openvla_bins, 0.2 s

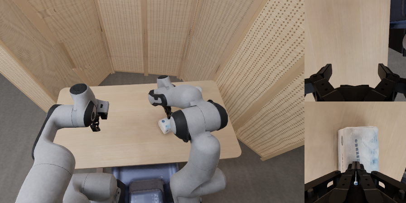R 122 111 1212, 17 81 56, 35 48 -80, 1. L -303 121 950, 0 53 85, 1 85 -53, 85. Camera 1175, 0 -53 -85

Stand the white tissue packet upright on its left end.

126 125 132 128 128 128 1 128 128 128 128 128 128 255
